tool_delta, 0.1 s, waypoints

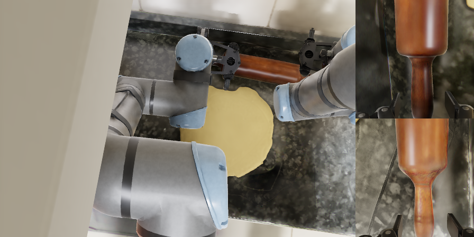R 373 1297 525, 3 99 13, 21 -14 97, 60. L 56 1302 587, 8 92 37, -18 38 -91, 61. Camera 1336, 0 95 31, 100 0 0

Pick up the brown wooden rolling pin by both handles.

R501501504500500501458 L500499505500500500458
